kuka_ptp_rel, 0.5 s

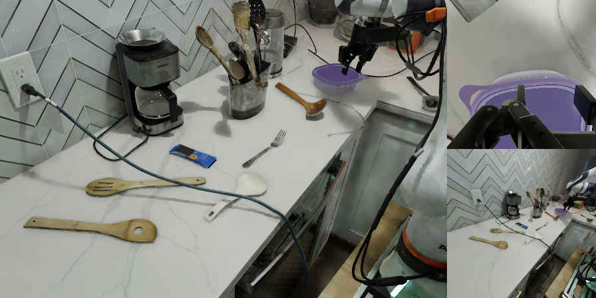R joints -27 19 -23 -99 12 120 -28, 457 -474 104, 7 -2 -100, 45 89 1, 53. Camera 2 641 614, 55 -57 -61, -72 -70 1

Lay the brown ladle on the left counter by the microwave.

PTP_REL {A1 7.03, A2 -0.80, A3 4.81, A4 -1.40, A5 -2.21, A6 0.30, A7 8.71}
GRIP(52.7)
